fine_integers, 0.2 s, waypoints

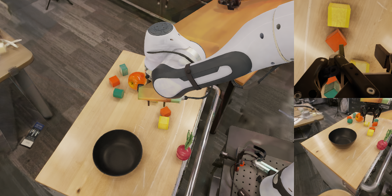R 527 -107 77, -2 1 -100, 96 29 -1, 55. Camera 371 396 817, 22 -56 -80, -93 -36 0
52735,-10744,7724,-18586,-25101,53,5503

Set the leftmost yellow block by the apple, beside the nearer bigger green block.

49201,-7730,8312,-19580,-24534,62,5502
